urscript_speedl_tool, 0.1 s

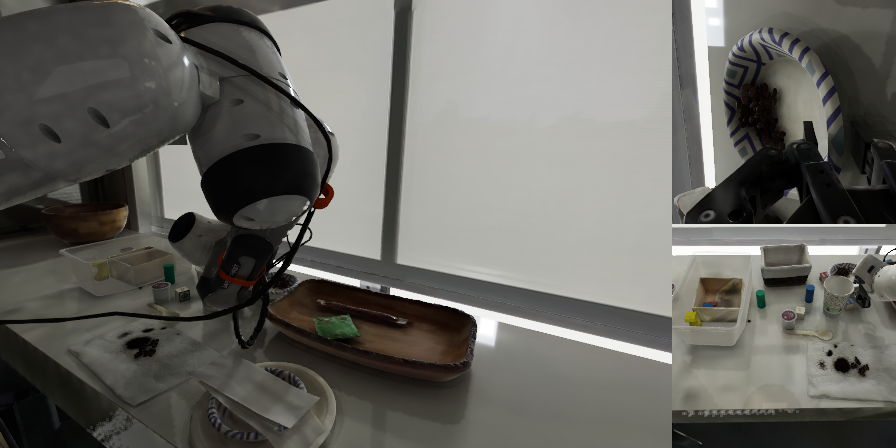R -198 392 845, 28 69 66, -26 72 -64, 29. Camera 421, 1 22 97, 100 -2 0

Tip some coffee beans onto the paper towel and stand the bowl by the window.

speedl(in_tool([-0.002, -0.004, -0.035, 0.00, 0.00, 0.00]), a=5)
rq_move(171)
